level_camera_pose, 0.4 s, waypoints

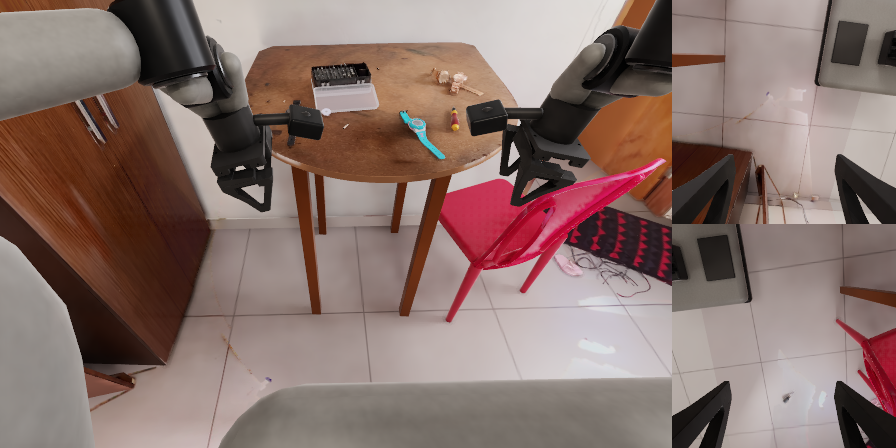R 256 323 375, -17 99 2, 11 0 99, 65. L -112 323 369, 17 99 2, 14 0 -99, 63. Base. Camera 442, -1 73 68, 100 2 0
R564581344483599502511500599065 L472581342517599502514500401063 B500500500

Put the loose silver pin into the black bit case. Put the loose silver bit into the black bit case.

B521497503
